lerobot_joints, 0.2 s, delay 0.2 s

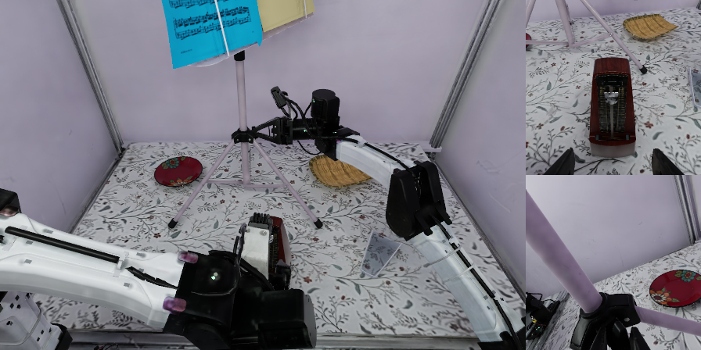R joints 28 159 149 9 -67 25, 507 50 223, -8 100 -1, 89 7 -44, 15. L joints -92 101 79 -51 -59 -71, 132 25 187, 86 -18 -48, -20 -98 1, 59. Camera -177 10 653, 76 3 -65, 3 -100 -1
{"right_j1.pos": 28.3, "right_j2.pos": 159.0, "right_j3.pos": 149.1, "right_j4.pos": 8.7, "right_j5.pos": -66.6, "right_j6.pos": 25.3, "right_grip.pos": 17, "left_j1.pos": -91.7, "left_j2.pos": 101.1, "left_j3.pos": 79.2, "left_j4.pos": -50.7, "left_j5.pos": -58.8, "left_j6.pos": -70.9, "left_grip.pos": 65}

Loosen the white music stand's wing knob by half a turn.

{"right_j1.pos": 28.3, "right_j2.pos": 159.5, "right_j3.pos": 149.6, "right_j4.pos": 8.4, "right_j5.pos": -66.8, "right_j6.pos": 25.3, "right_grip.pos": 31, "left_j1.pos": -91.7, "left_j2.pos": 101.1, "left_j3.pos": 79.2, "left_j4.pos": -50.7, "left_j5.pos": -58.8, "left_j6.pos": -70.9, "left_grip.pos": 66}
